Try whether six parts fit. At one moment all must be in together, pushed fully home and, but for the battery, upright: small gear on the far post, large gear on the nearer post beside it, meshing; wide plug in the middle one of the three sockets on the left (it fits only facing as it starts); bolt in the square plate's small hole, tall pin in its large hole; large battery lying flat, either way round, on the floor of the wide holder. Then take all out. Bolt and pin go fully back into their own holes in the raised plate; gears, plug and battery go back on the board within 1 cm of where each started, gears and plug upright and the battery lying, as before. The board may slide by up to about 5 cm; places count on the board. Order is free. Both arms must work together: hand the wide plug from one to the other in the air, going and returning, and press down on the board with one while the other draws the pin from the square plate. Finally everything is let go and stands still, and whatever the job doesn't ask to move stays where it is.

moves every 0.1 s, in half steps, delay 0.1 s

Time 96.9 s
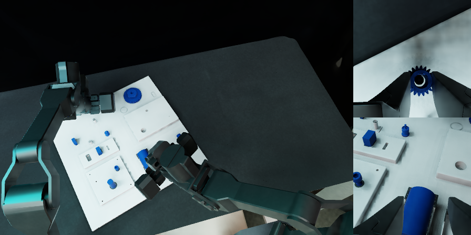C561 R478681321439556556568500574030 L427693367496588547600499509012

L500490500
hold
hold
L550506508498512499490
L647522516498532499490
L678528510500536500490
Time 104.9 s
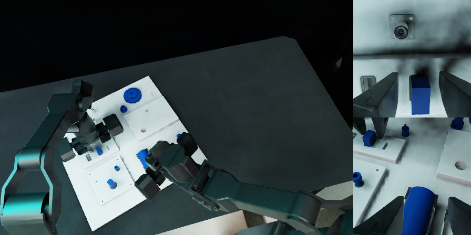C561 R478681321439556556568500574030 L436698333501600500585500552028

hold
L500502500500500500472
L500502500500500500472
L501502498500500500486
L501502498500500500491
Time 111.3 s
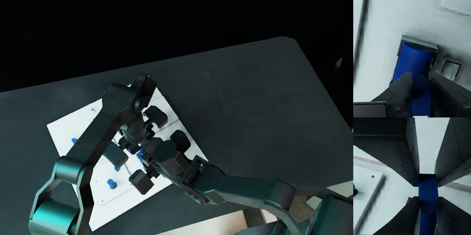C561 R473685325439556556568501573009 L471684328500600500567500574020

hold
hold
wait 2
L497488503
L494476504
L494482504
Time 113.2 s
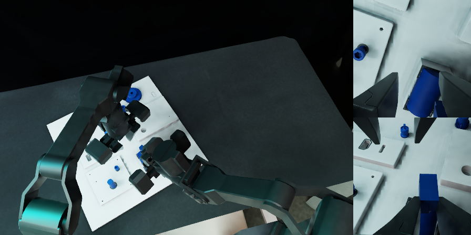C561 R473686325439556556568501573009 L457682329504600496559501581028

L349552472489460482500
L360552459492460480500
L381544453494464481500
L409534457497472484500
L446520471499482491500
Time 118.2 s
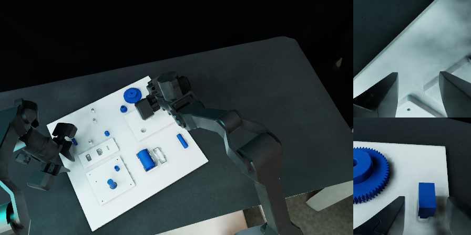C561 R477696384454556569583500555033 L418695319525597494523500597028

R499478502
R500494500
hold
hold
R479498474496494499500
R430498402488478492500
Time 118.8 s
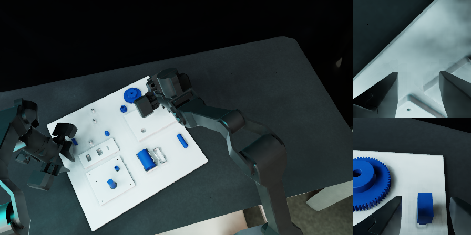C561 R476693384454556569583500556033 L418695319525597494523500597028

R383500309479458482500
R373500238473444474500
R407500219474442470500
R452498254480450472500
R484500341489468482500
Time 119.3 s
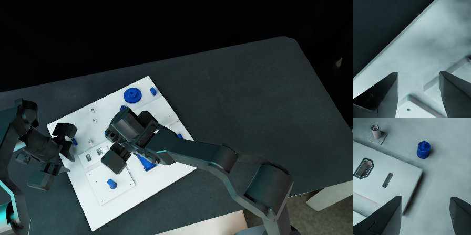C561 R452692331445575536555499584033 L418695319525597494523500597028

R497498434496486492500
R500500487
R501500504
hold
hold
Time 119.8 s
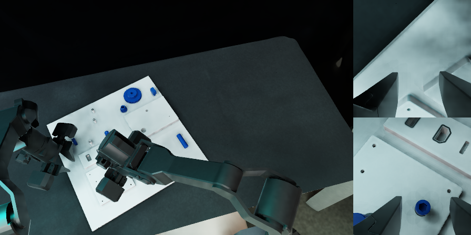C561 R451692317446580528546500589033 L418695319525597494523500597028

hold
R500508500
R501518498
R501524498
R501522498
R500516500
R500512500
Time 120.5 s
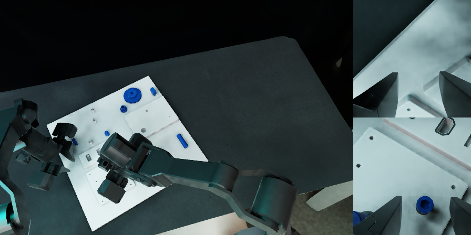C561 R451696317446580528546500589033 L418695319525597494523500597028

R498510499
R501512498
R501510498
R500506500
hold
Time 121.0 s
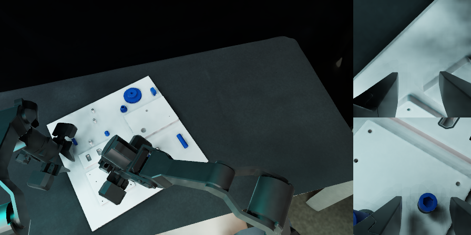C561 R451698317446580528546500589033 L418695319525597494523500597028

hold
R500500500501502498467
R501500498500502500467
R500500500500500500482
R500500500500500500492
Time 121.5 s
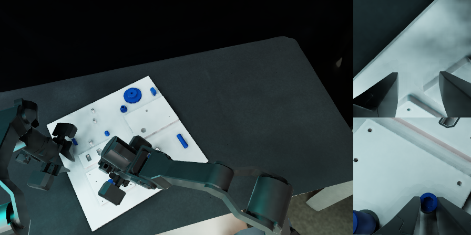C561 R451699317447580529546499589009 L418695319525597494523500597028

R500500500500500500492
R500500500500500500492
R499494497
R499486497
R499482497
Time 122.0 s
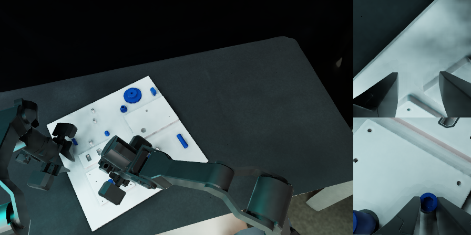C561 R451698317447580528546500589009 L418695319525597494523500597028

R500480500
R501476498
R500472500
R498470499
R498480499
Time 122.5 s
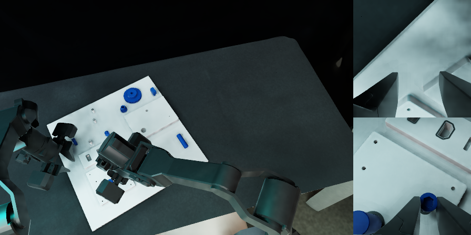C561 R451692317447580528546499589009 L418695319525597494523500597028

R500492500
hold
hold
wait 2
R498496506500502500492
R499500521499504496492
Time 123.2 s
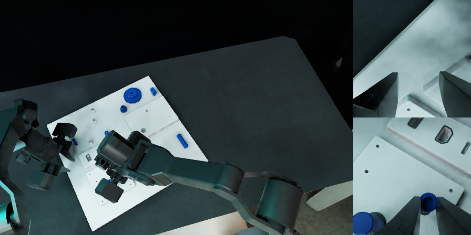C561 R451691317447580528546499589009 L418695319525597494523500597028

R500498544496508492492
R505500567495514490492
R509498581493518489492
R515500594491520489492
R525500601490522486492
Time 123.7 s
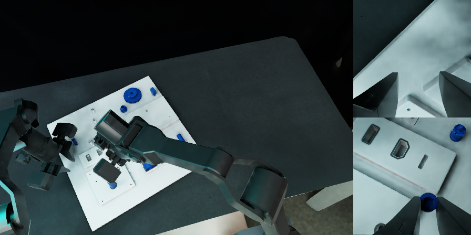C561 R452690331456584530555499583009 L418695319525597494523500597028

R534500604490522486492
R542502601490522486492
R548504594487522487492
R552504585487520487492
R553506573489518490492
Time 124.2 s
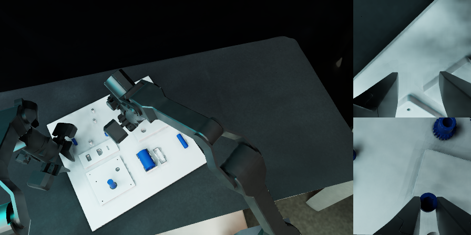C561 R462691355472592529570499571009 L418695319525597494523500597028

R548506558492514491492
R537504540494512494492
R521504524495508496492
R509500510
hold
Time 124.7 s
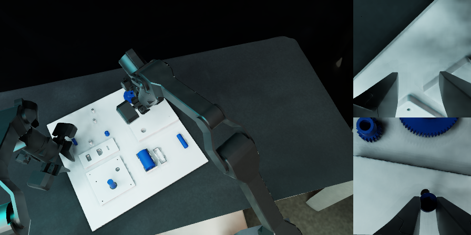C561 R471692366480595525577499564009 L418695319525597494523500597028

hold
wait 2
R499506504
R496508505
R496512505
R496512505502498501492
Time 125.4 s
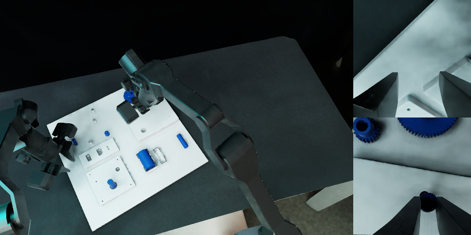C561 R471693367480595525577499564009 L418695319525597494523500597028

R496506505
R499504502
R499502502
R500506500
R499506502
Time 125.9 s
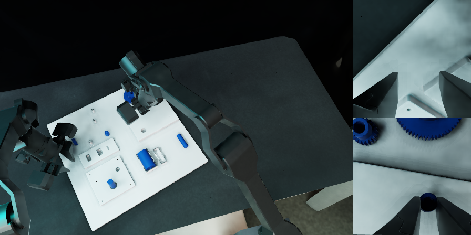C561 R470695367480595526577499564009 L418695319525597494523500597028

R499506502
R499504502
R497502501
R497502503
R497502503
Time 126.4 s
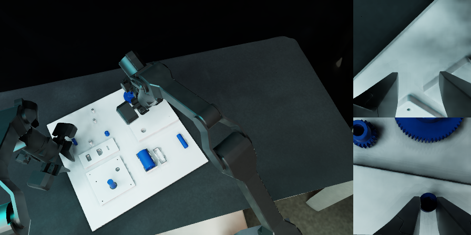C561 R470696368480594526577499564009 L418695319525597494523500597028

R497502501
R500504500511500510492
R503504499521500518492
R503502499525500521492
R503504497523500520492
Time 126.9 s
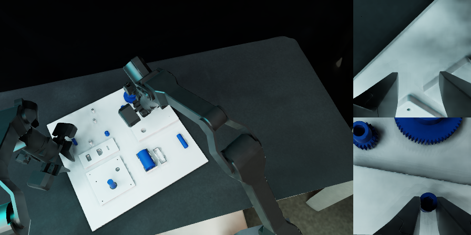C561 R470696367473590534577499564009 L418695319525597494523500597028

R503502497521500520492
R504502495521500518492
R501504498513500511492
R500506500505500504492
hold
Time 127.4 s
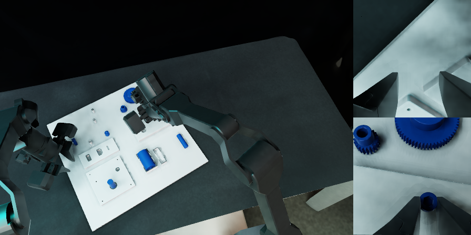C561 R471697367461579547577500564009 L418695319525597494523500597028

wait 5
R498502499
R500506500
R500510500
R500508500
R500506500
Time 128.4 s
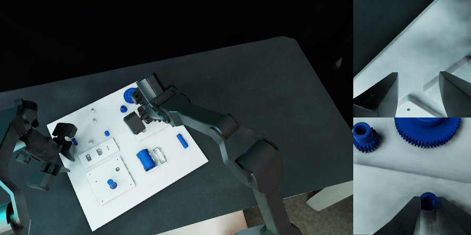C561 R471698367461579547577500564009 L418695319525597494523500597028

R500506500
R502502501
hold
R502500501500500500514
R500500500500500500513
R502502501500500500513
hold
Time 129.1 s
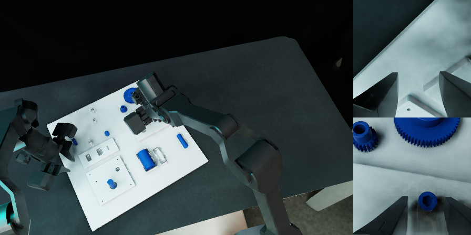C561 R471699367461579547577500564023 L418695319525597494523500597028

hold
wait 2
R500490500
R500480500
R500472500500500500513
R500470500500500500513
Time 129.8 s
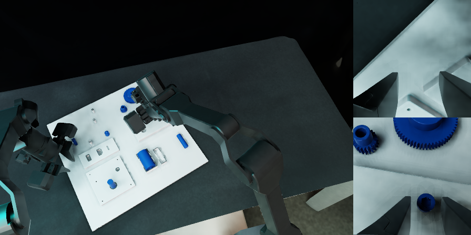C561 R471697367461579547577500564025 L418695319525597494523500597028

R500478500500500500506
R500488500
hold
hold
hold
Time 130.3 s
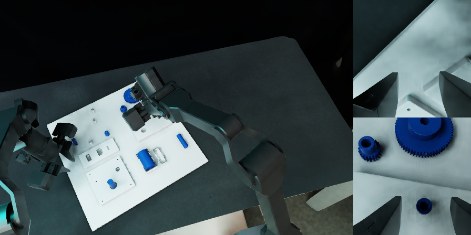C561 R471693367462579547577500564034 L418695319525597494523500597028

hold
R482498473497494497500
R442494404491478490500
R403488319483458482500
R397482256480446477500
R423478240482442473500
R457478272485450476500
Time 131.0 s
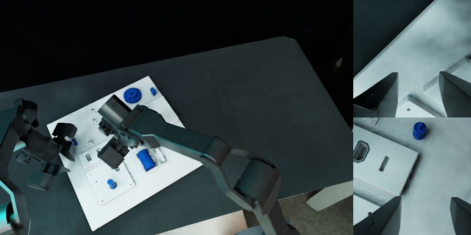C561 R453690330462589526555499584034 L418695319525597494523500597028

R485486351491468482500
R499494441496488492500
R501498492
R501500504
hold
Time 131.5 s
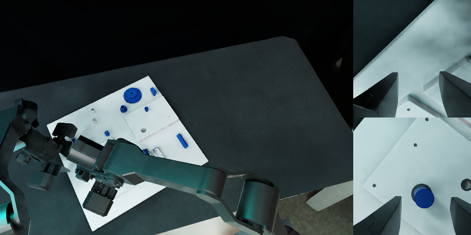C561 R450687305467593514537500593034 L418695319525597494523500597028

hold
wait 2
R500512500 L500508500501500503472
R500524500 L498514499501500503472
R500524500 L501514498500502500486
R500520500 L501514498
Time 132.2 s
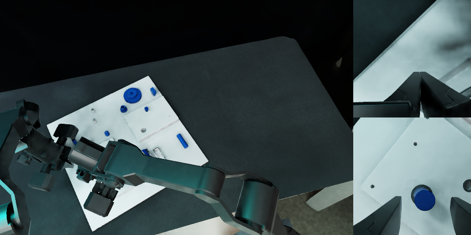C561 R450690305467593514537500593034 L419697319525597494523500597000

R500518500 L501520498
R500520500 L501518498
R500522500 L502512501
R500520500 L500508500
R500520500 L501510498
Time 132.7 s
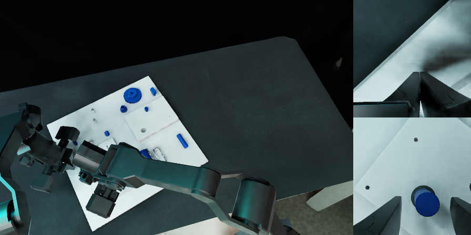C561 R450694305467593514537500593034 L419700319525597494524500597000

R500514500 L501510498
R498510499 L501508498
R501506498 L501510498
L501512498
R500500500501500498472 L501510498
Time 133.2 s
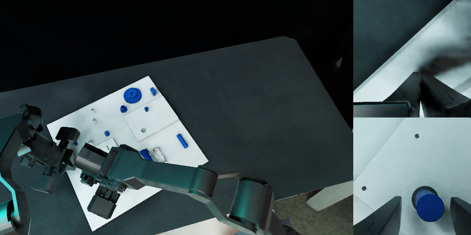C561 R450697305467593514537500593034 L419701319525597495524499597000

R499498502502500501472 L501508498
R499500502502500501486 L501508496
R502502501500500500494 L501508496
R500500500500500500494 L501508498
R502500501500500500494 L503510499
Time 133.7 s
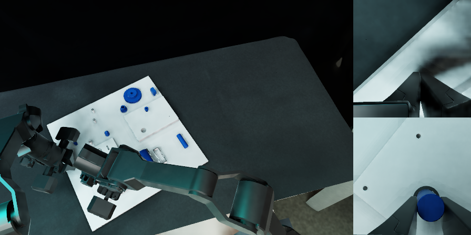C561 R449697304466593514537499593013 L419701319525597495524499597000

R500492500 L501508496
R500488500 L501508498
R498480499 L501510498
R501480498 L503508497
R501480498 L503508497
R501478498 L501510498
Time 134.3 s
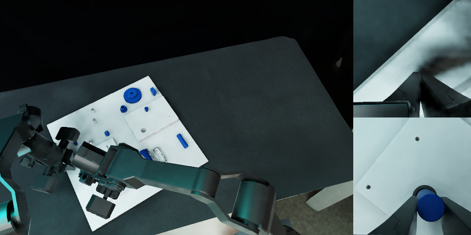C561 R450693305467593514537499593013 L419701319525597495524499597000

R499478497 L501510498
R499478497 L503508499
R500482500 L503508499
R501488498 L501508496
R500494500 L501508496
